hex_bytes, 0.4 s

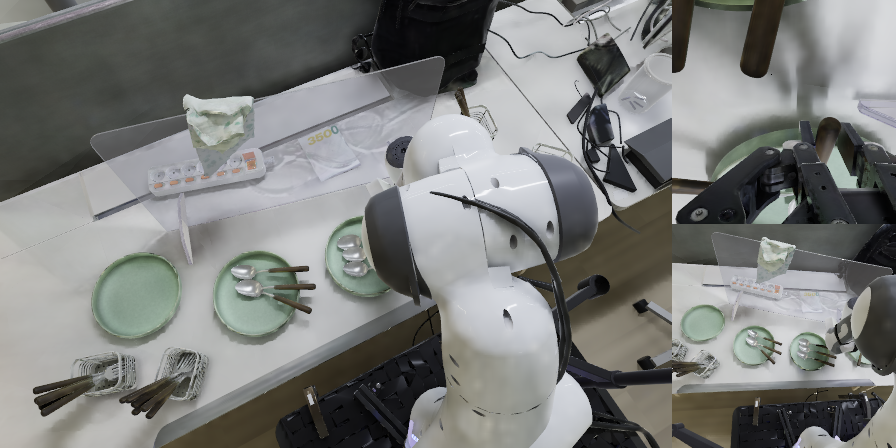R 227 990 457, 30 95 11, -38 1 92, 26. Camera 1039, 0 92 38, 100 0 0

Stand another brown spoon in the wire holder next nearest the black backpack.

8038058017F9805803B46
